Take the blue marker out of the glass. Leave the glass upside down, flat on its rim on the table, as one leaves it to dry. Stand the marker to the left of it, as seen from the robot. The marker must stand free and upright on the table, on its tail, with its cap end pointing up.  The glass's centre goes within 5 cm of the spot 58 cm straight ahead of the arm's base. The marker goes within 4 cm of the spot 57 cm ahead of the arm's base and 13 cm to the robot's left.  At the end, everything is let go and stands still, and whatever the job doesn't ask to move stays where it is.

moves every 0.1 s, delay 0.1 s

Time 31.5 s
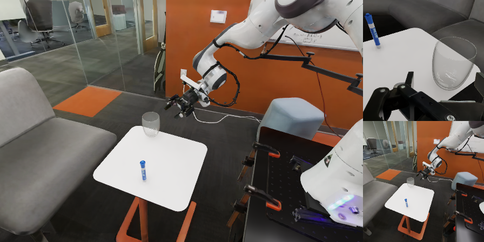C537 R488620414424537447443499582088e588502389

R486539510493511511500
R488533510495510509500
R490529511496509508500
R492528510496509507500
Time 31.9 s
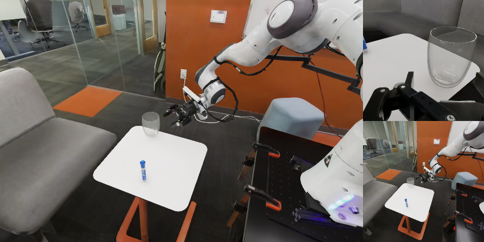C537 R485629414416525452450500587088e590515392

R494528508496508506500
R495528507497508506500
R496527506497508505500
R497526506497507505500
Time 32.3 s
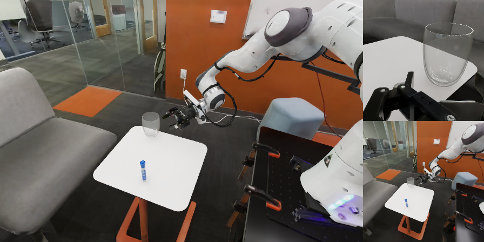C537 R484632414413520455454500589088e591521393

R497526506497507505500
R498526506497507505500
R498523506498506503500
R499521505498505502500
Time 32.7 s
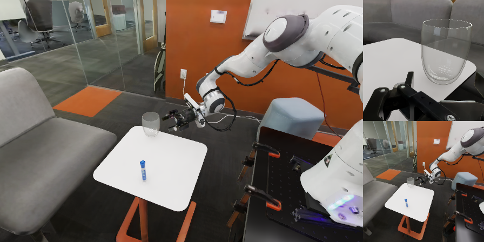C537 R483635414411515457457500590088e592526393

R499518505499505502500
R499516505499504501500
R500516505499504501500
R501517504499504501500
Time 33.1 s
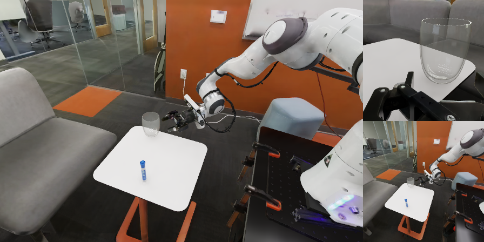C537 R482636415410514458458500591088e592528393

R501516503499503501500
R502513502
R501508502
R501502502
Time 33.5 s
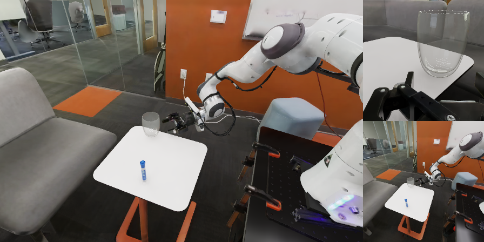C537 R482640415409513461461501592088e592531393

hold
R500497500
R500498498
R500499497
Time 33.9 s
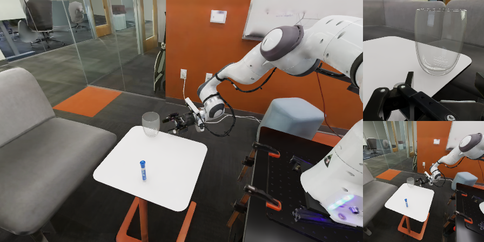C537 R482640416408512462461500592088e592533393

R500499497
R500499497
R500499497
R501499497
R501499498
R501499499
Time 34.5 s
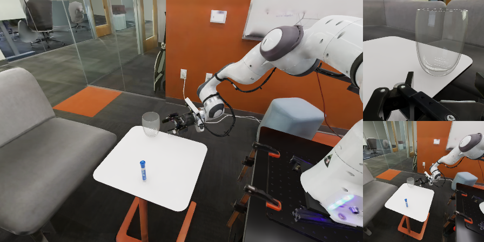C537 R482640416409512461461500592088e592533393

R501499499
R501499499
R501499499
hold
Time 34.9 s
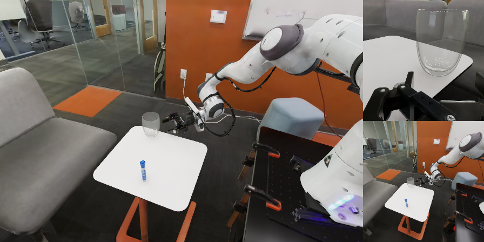C537 R482640416409513461460500592088e591532393

hold
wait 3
R487504495
R475506490
R467509487
